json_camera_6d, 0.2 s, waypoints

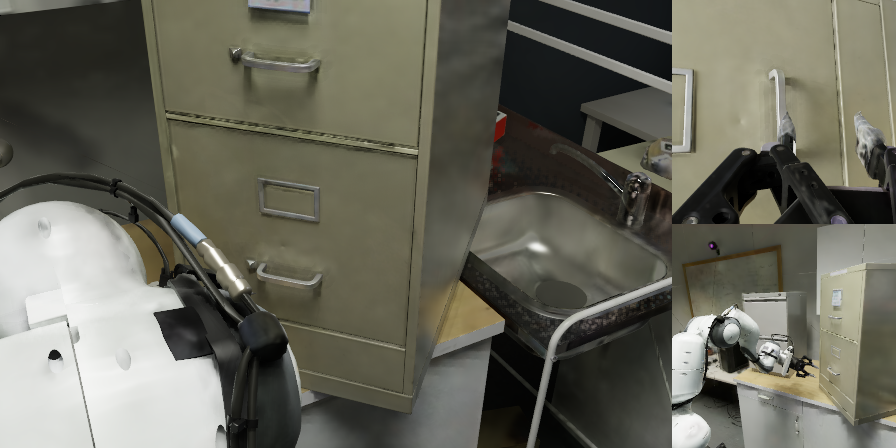R -122 118 1002, 71 -2 70, -18 96 21, 46. Camera 827, 0 -86 -51
{"arm": {"position": [-0.122, 0.118, 1.002], "rotation": [0.680, 0.273, -0.680, -0.176, 0.962, 0.210], "gripper": 0.046}}

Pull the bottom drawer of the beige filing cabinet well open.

{"arm": {"position": [-0.121, 0.107, 1.012], "rotation": [0.673, 0.269, -0.689, -0.119, 0.959, 0.258], "gripper": 0.047}}
